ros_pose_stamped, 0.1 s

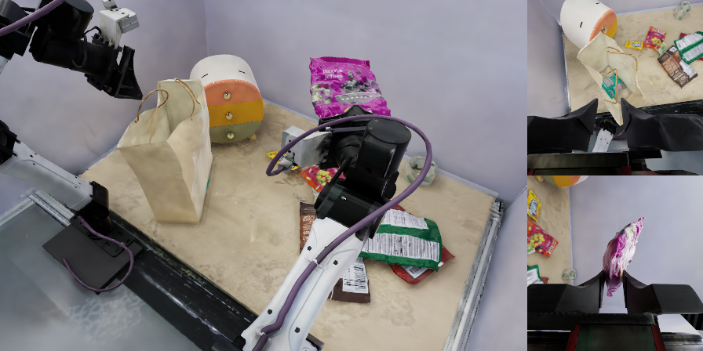R 326 -200 420, 70 71 -9, 10 3 99, 33. L 184 245 396, 79 -8 -61, -11 -99 -2, 44. Camera -184 -364 819, 56 39 -73, 58 -82 0
right_pose: {position: {x: 0.3262, y: -0.2004, z: 0.4204}, orientation: {x: 0.299, y: 0.676, z: 0.630, w: 0.238}}
right_gripper: {position: 0.0333}
left_pose: {position: {x: 0.1836, y: 0.2447, z: 0.3963}, orientation: {x: 0.897, y: -0.055, z: 0.439, w: 0.017}}
left_gripper: {position: 0.0443}

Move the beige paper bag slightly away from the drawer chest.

right_pose: {position: {x: 0.3272, y: -0.2019, z: 0.4182}, orientation: {x: 0.303, y: 0.676, z: 0.628, w: 0.238}}
right_gripper: {position: 0.0222}
left_pose: {position: {x: 0.1832, y: 0.2329, z: 0.3952}, orientation: {x: 0.896, y: -0.086, z: 0.434, w: 0.038}}
left_gripper: {position: 0.0441}
